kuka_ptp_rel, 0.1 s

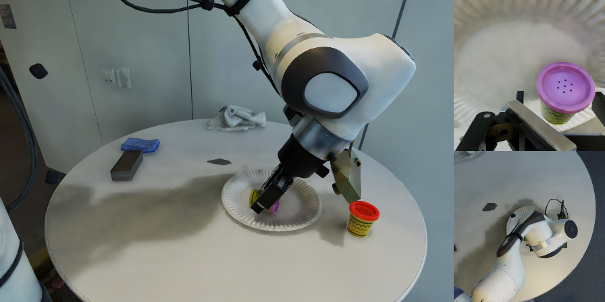R joints -17 4 -30 -127 23 110 -145, 361 -272 26, 3 46 -89, -100 7 0, 75. Camera -51 -359 339, 83 35 -43, 40 -92 2

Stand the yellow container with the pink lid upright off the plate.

PTP_REL {A1 0.00, A2 0.03, A3 0.00, A4 0.00, A5 0.05, A6 0.00, A7 0.00}
GRIP(34.5)
